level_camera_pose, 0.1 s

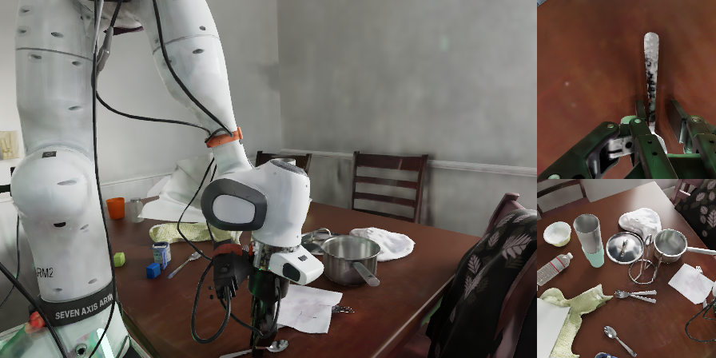R -41 429 524, -22 98 -3, -16 0 99, 28. Camera 443, -1 21 98, 100 4 0
R490607381478598497484500599028

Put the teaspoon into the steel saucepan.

R490608380479598495482501598025
